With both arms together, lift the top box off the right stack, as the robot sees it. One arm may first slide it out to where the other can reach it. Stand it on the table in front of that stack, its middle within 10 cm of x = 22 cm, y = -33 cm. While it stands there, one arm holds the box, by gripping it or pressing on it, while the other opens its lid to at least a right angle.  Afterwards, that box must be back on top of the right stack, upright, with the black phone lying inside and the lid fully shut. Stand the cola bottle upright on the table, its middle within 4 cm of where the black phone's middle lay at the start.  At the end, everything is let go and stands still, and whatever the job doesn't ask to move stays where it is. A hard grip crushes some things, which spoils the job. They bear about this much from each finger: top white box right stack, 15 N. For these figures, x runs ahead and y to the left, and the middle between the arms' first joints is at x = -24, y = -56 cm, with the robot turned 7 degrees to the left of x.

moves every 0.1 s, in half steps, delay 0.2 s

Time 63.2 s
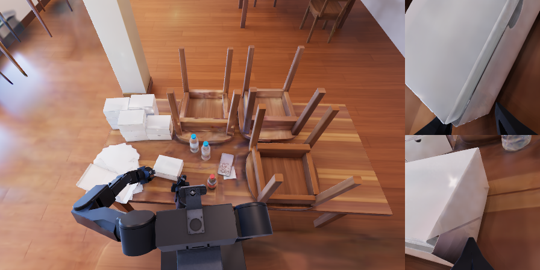C555 R458830392483538591594533504000e529800312 L419829398553569549525543413041e367747320

R489484509 L530494497501504494500
R489484507 L530496497501504494500
R489484509 L530494497501504494500
R489486507 L530494497501504494500
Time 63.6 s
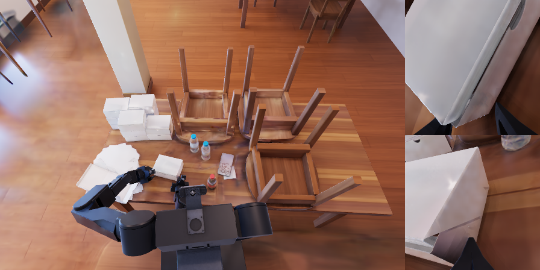C555 R457830392484538591594534503000e528799313 L419828398553569550525543413041e367747320

R491488505 L528496497500504496500
R490488503 L526498497500506496500
R490488503 L526496497500506496500
R487488505 L531500493
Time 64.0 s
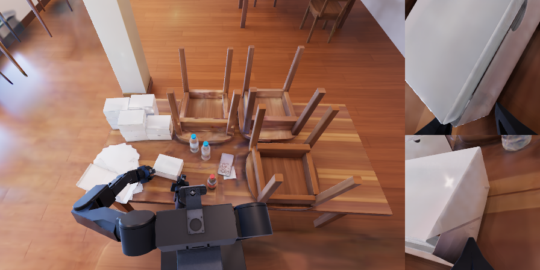C555 R457830392483538591594533503000e528799313 L419828399553568551526544414041e367747320

R485488505 L535502492
R485470505 L535480492500506496500
R483448504 L535458494505506494500
R483432504504498504500e505494533 L533444491511506491500
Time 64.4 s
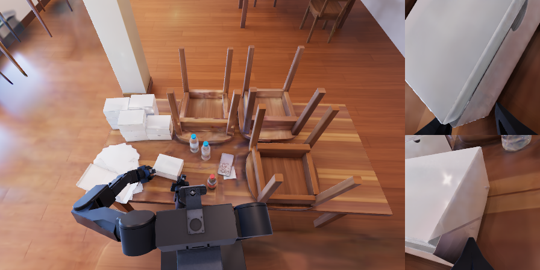C555 R457830392484538591594533503000e529799314 L419827399552568551526544414041e367747320

R477414506507496507500e504492541 L523446492517506492500
R477406512509494507500 L513450491517504494500
R479408510509496509500 L513456487515504495500
R479434506509498509500 L514480483508504497500
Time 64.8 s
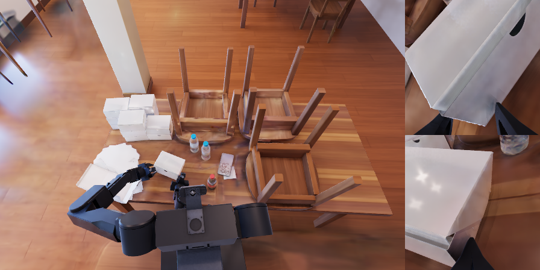C555 R458824392485542589595531501000e530799318 L422817400556561557527551419041e365744317

R483456506509498507500 L514500479
R483470504508498505500 L516512478496506498500
R483470504506498505500 L516512480496506498500
R484470502506498505500 L514514479496504500500
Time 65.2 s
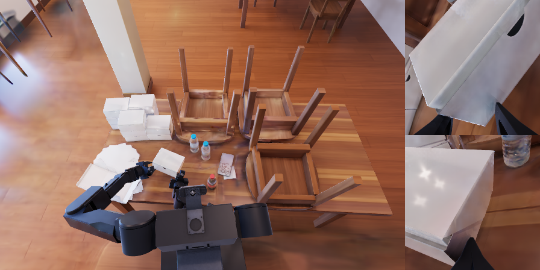C555 R457818392484541590594533502000e530798320 L422811401556556561528556422041e363742315

R484470502508496505500 L514514479
R483468504508496505500 L514512481496504500500
R483468504508498505500 L516512482496504498500
R483468504508498505500 L516512482496504498500
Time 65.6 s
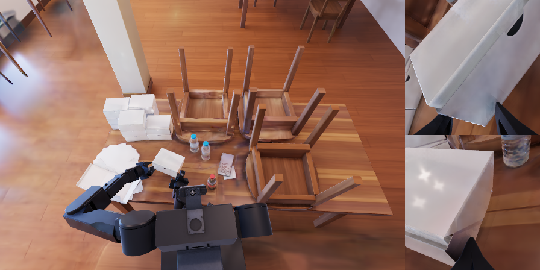C555 R457819392484541590595532502000e530798320 L422811401556556561528556422041e363742315

R483470504506498505500 L514512481496504500500
R483438508508490503500 L514484481496500500500
R483406512510482499500 L514456479496496498500
R483368524516478500500 L514420481500494496500
R483352524518478500500 L516406486500494498500
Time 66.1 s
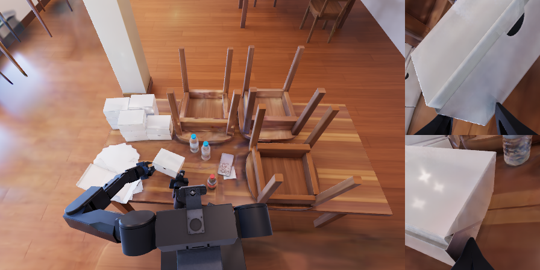C555 R457816392482543588595530505000e531797323 L422809400554558562530555422041e362741314

R480352520518476502500 L520400486502494498500
R478356514516474502500 L523394488504494496500
R478362522514476499500 L523396496504494496500
R475368530514476499500 L520400504504492498500
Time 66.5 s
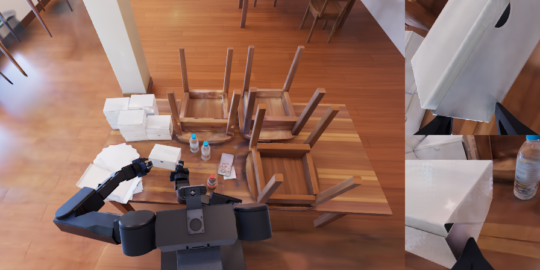C555 R458796396473541587595524518000e537789342 L420794399547559566538554425041e358734309

R469382551514476499500e503440571 L516410524504490496500e500494502
R465398563514476499500e504448555 L512422535502492496500e505504515
R464428579508480499500 L514446554502492496500
R462446595508482497500 L517464572504490496500
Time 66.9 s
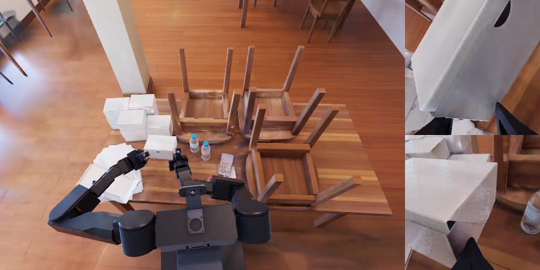C555 R455777405461538584592518535000e541776359 L417776403537559572547555431041e357730307

R463464601509484495500 L520484580501492492500
R456478594507482495500 L516494582501494494500
R452484594507480495500 L515500586501494494500
R450486591505480494500 L517500588500494496500
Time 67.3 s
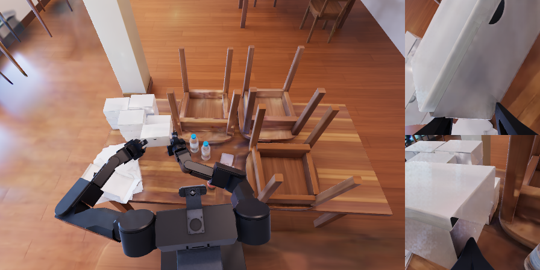C555 R450770425452537580588512547000e542767368 L412770417528558576555555437041e359732314

R449490579504480496500 L517506584500498498500
R451492567504480496500 L522508581502502496500
R452500557504480496500 L524514577e543518565
R450500553504478496500 L524518577
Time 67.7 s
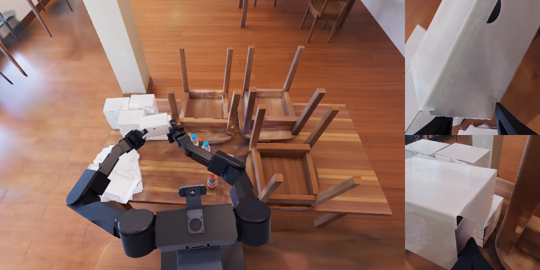C555 R446771445445537575581504558000e540756374 L409771433523558578560555442041e365734326

R451502547502482496500 L528514577500506496500
R447500545502486498500 L526506575502506498500
R448498513500490502500 L527502547
R453494487498494502500 L532500519
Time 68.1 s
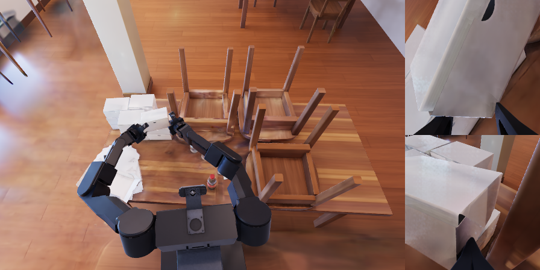C555 R444773460439538570575498566000e535747379 L407776446524558578559555441041e372736336

R455490471500492504500 L534496506500506496500
R455486471501490506500 L534494506500506496500
R453486471501490506500 L533492508502506496500
R455486471501490506500 L533492508502506498500
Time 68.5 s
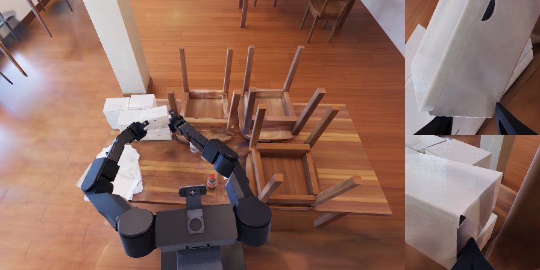C555 R443775463440539569575498566000e530743380 L407777450523558578560555441041e374736340

R455486473500492504500 L535492508502506498500
R455486473500492504500 L535492508502506498500
R455486473501492506500 L533492508502506498500
R455482473501492506500 L533492508502506498500
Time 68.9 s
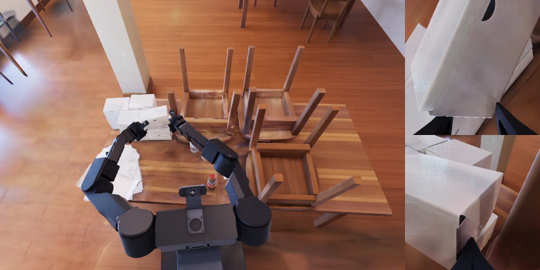C555 R443775463440540569575498566000e530743380 L407777450523558578560554441041e374736340

R455484471501492506500 L533492508502506498500
R457508469501496506500 L535512508502512498500
R457532465501500506500 L535532508502516498500
R456556457500502504500 L533552508498516498500
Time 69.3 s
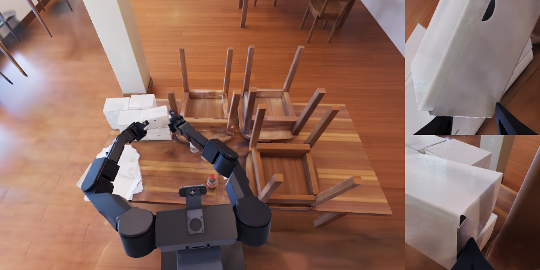C555 R444775464440539570575497566000e530744380 L407777450524558578559555441041e375736340

R457574451496502504500 L533558508498516498500
R454564455 L531550507498512498500
R454548461498494502500 L534542504498508498500
R453530467500494502500 L534536504500506498500
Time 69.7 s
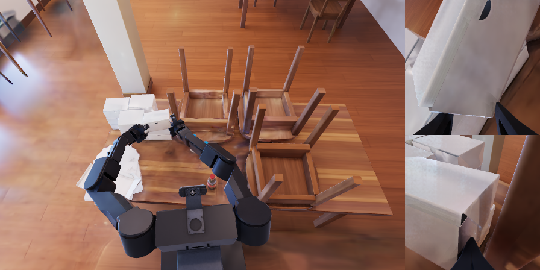C555 R445785462445538574580499560000e528748378 L407785451530557576555555437041e377737342

R455530469500492504500 L536534504500506498500
R457536467500492504500 L538544498496506498500
R461542468498494502500 L543546496496508498500
R461530468496492502500 L538532498498508498500
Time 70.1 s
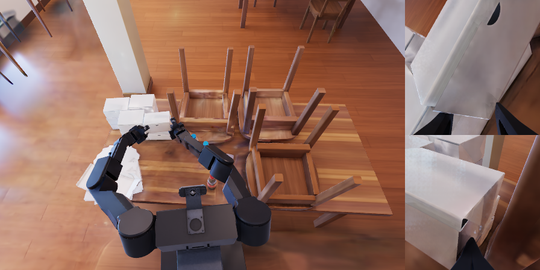C555 R444790462445537575580499560000e525750376 L406789452530556577555556438041e378738344

R463514472498492502500 L532520499498506498500
R468504479500492502500 L524510499498506498500
R476504483498494502500 L514510497498506498500
R483502490498494502500 L504508496
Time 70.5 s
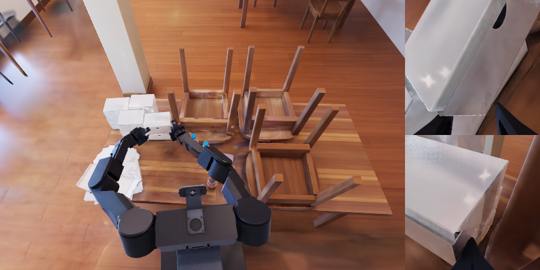C555 R444794462445537575580499560000e523750376 L407793452531556576555555437041e379739344

R488502495 L496508496
R501502492 L489510489
R511498491 L480510482
R516494482 L473504469
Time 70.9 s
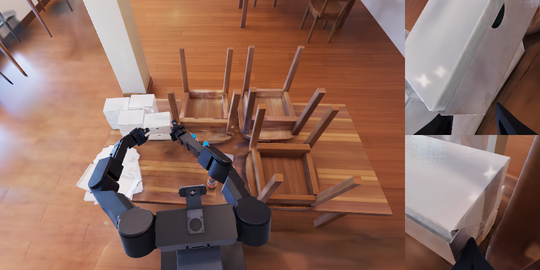C555 R444795462443538573579499562000e524750376 L407793451534556576554554436041e379739344

R521498470e557524498 L468500458
R524486458497502506500e569530493 L474502461498488498500
R531466457497504506500 L481500472495478491500
R529438451499506512514 L504492476495476485507
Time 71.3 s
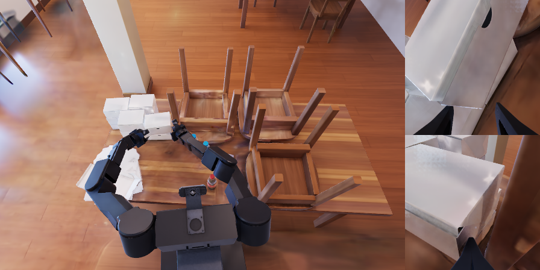C555 R447791459443537573579499562000e531752376 L406792447535556575554554435041e376739340

R530424445501510514512 L510484479498472484507
R528434447503510510529 L507488475498472484509e492542459
R525452450505508507520 L504490476496470483506e498544464
R524468458506510505530 L510492485496470479507
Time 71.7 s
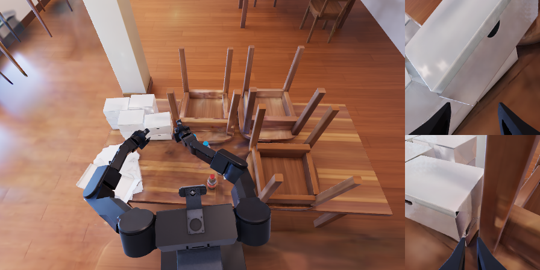C555 R454781451448536577583503555016e544756375 L409790444527554579570545445047e374744334

R528478463504512502520 L523492490498474482505
R528482465502512500529 L533500495498476482506
R530480467504510500520 L539506496498480482500
R528480467504510498530 L532510499496478483505
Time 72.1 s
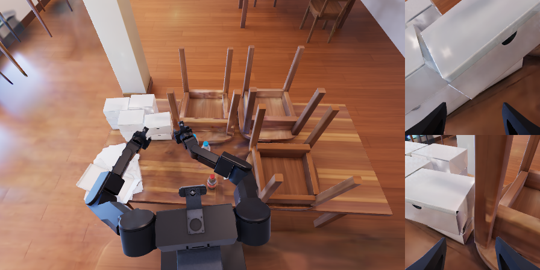C555 R459773445454533582588502548053e549759373 L410787442515553583586534463055e375752330

R530486465502512498521 L526508501496476483500
R523488468504508500523e511518487 L528508503496476483504
R519492472502506500513e511518487 L530512503494476483500
R518506484498506502507 L530512503496476481505
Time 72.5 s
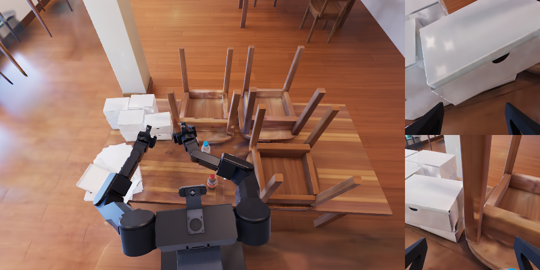C555 R464767440461530587591499541090e551759372 L416786443507553585595523478060e381759332

R513504493 L530512503496476481500
R512508497 L526516503494476483505
R512510499 L526514505495476485500
R514510499 L522512502495478485500
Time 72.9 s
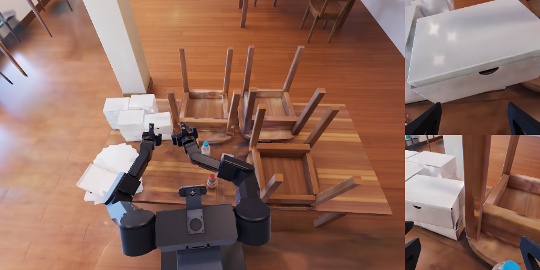C555 R465766437462530587592499540099e552761371 L422787444499555584599510495065e389764335

R514510499 L518516502493480487500
R510508499 L504516498495488493500
R504502498 L498514498
R500500498 L486512497
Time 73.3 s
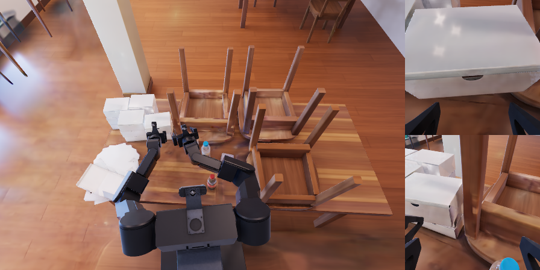C555 R466768437463531588592499539099e552761371 L428786445493556582600500508067e396768339

L484514496
L484514496
L486512497
L490512497
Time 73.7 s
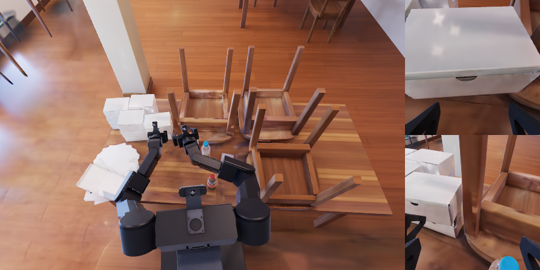C555 R466768436463531588592499539099e553761371 L429786446493556582600499509067e397768339

L494506497
L496502500
hold
hold
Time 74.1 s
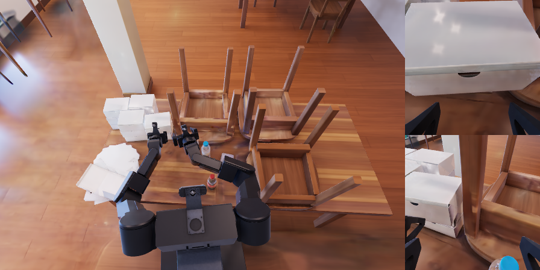C555 R466768436463531588592499539099e553762371 L428788445493557582600499509067e397769339

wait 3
L491498511502494500500
L485498525502488500500
L491498529500494500500
L511492533
L513482533504508498500
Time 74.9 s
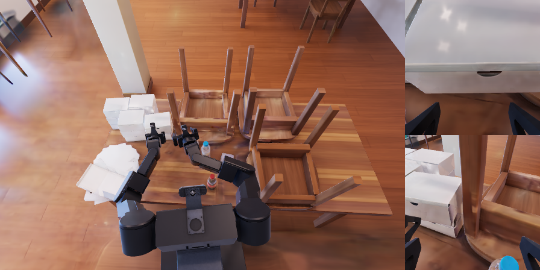C555 R466768436463531588592499539099e553762371 L423791446487559580599501515067e398769339

L513486532504510498500
L507492527502508498500
L507490527500508496500
L507486529502508498500
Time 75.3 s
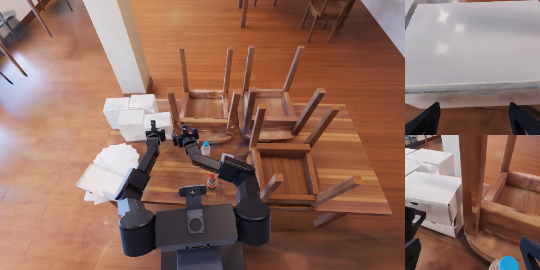C555 R466768436463531588592499539099e553762371 L423790451490558581599502510067e398767342

L505486531502508498500
L505488529500508498500
L505488529502508498500
L508488521502506498500
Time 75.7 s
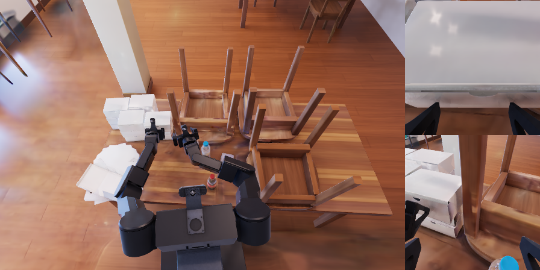C555 R466768436463531588592499539099e553762371 L423791455495558581600501505067e398764344

L509490511
L513474489504502498500
L515458471508502497500
L517426476514504497500
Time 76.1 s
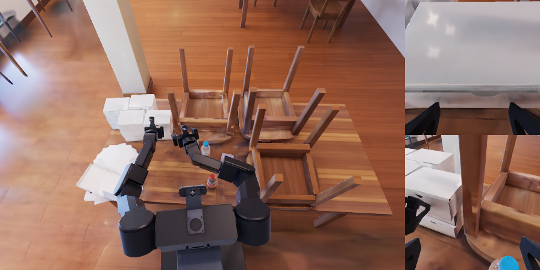C555 R466768436463531588592499539099e553762371 L422790457497558581600501503068e398763345

L506424483514502499500
L503430526514502501500
L506442561510504501500
L501470585
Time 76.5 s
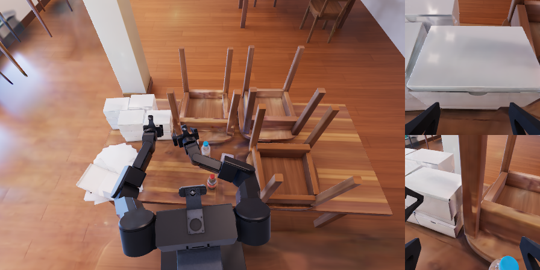C555 R466768436463531588592499539099e553762371 L423779454498553585600500502068e396762344

L513486592e557458570
L520524560e551480548
L511542531496498496500
L503540512
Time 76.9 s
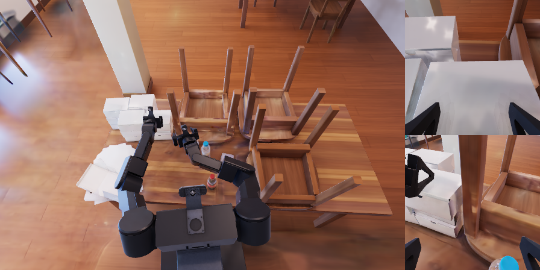C555 R466768436463531588592499539099e553762371 L423775468499549587600501501068e400756352

L503542506
L517520506
L524506504
L522502504
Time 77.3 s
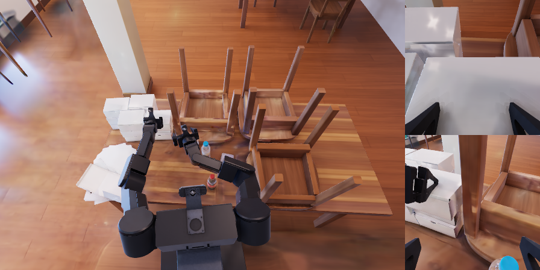C555 R466768436463531588592499539099e553762371 L421781471497549587600501502068e403756354

L522502502
L522502502
L522500504
L520502504
L516502502
L508488499
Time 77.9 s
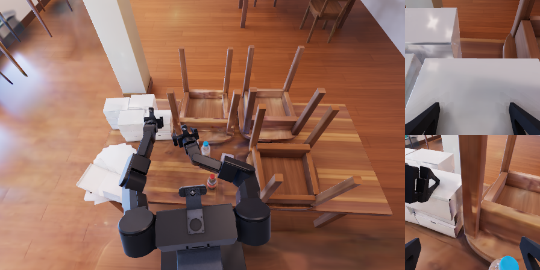C555 R466768436463531588592499539099e553762371 L422781471498548587600500502068e404756354

L504472498
L504454500
L500440502
L492438477508498501500
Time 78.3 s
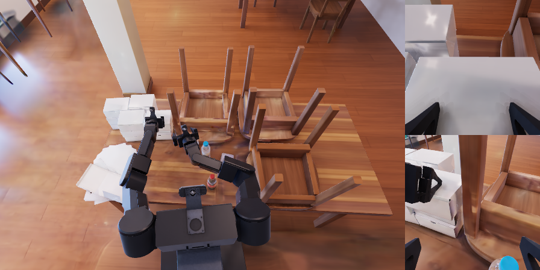C555 R466768436463531588592499539099e553762371 L423781471499551586600500502068e404755355

L488430457512498501500
L482446426514502501512
L472488401510500503512
L473506391510498503519
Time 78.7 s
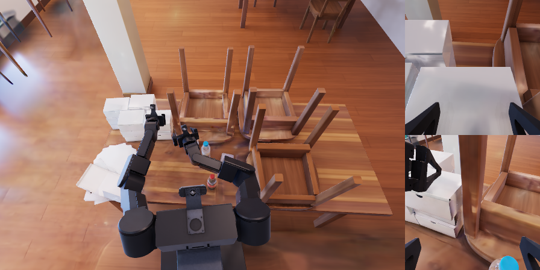C555 R466768436463531588592499539099e553762371 L427770466500549587600499501070e401757351

L481500393512500503514e458558405
L489490408514502501516e467546416
L486492420512500499510
L481488454508500503505
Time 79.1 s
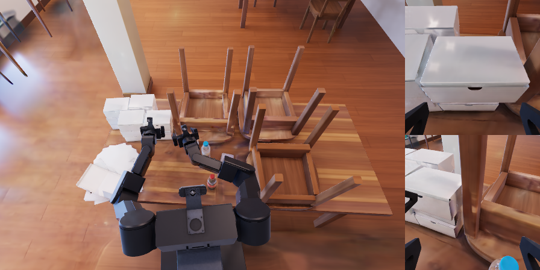C555 R466768436463531588592499539099e553762371 L424774446499546589600500502092e393768336

L480482482506498503500
L480482496
L482480498
L482482500
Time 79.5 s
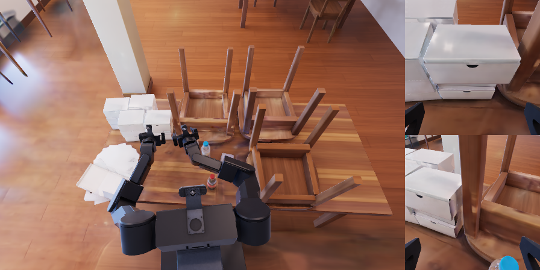C555 R466768436463531588592499539099e553762371 L425776438500544590600499501099e391772329

L482482500
L482488498
L486492499
L494496499
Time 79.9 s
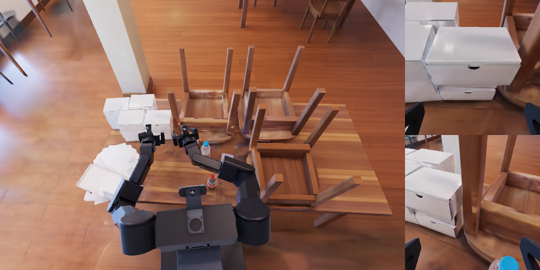C555 R466768436463531588592499539099e553762371 L424774438499544590600499501099e390772328

hold
hold
hold
hold
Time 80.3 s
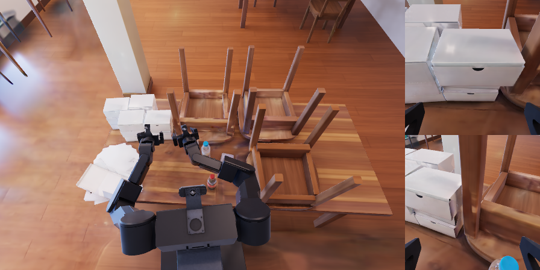C555 R466768436463531588592499539099e553762371 L422774438499543590600500502099e390771328

hold
hold
hold
hold
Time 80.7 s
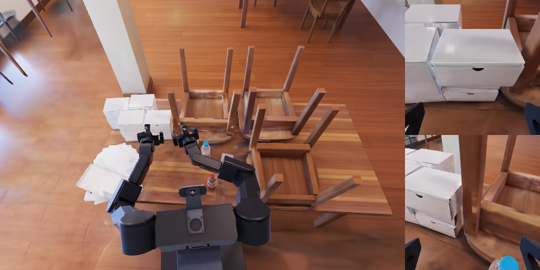C555 R466768436463531588592499539099e553762371 L422774438499543590600500502099e390771328

hold
hold
hold
hold
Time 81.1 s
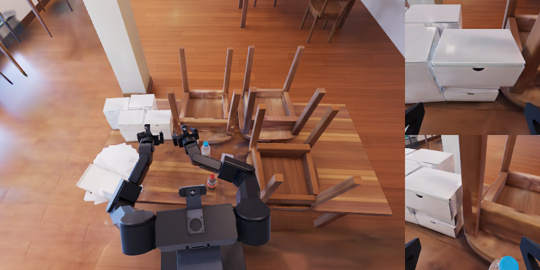C555 R466768436463531588592499539099e553762371 L422774438498543590600500502099e390771328

done
